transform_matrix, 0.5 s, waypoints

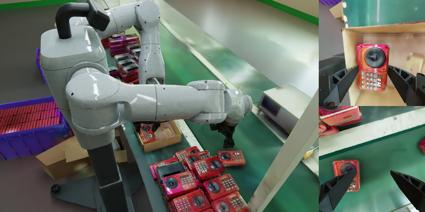R 533 -119 69, 5 14 -99, 30 94 14, 89. L 209 73 44, -15 0 -99, 99 0 -15, 73. Camera -1 -632 878, 28 69 -67, 93 -37 0
right matrix: -0.953 0.298 0.047 0.533 0.302 0.944 0.136 -0.119 -0.003 0.144 -0.990 0.069; gripper: 0.089
left matrix: -0.001 0.989 -0.147 0.209 1.000 0.002 0.002 0.073 0.003 -0.147 -0.989 0.044; gripper: 0.073

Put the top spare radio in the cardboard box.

right matrix: -0.953 0.298 0.046 0.533 0.302 0.944 0.136 -0.119 -0.003 0.143 -0.990 0.069
left matrix: 0.002 0.989 -0.147 0.208 1.000 -0.002 0.001 0.073 0.001 -0.147 -0.989 0.027; gripper: 0.033
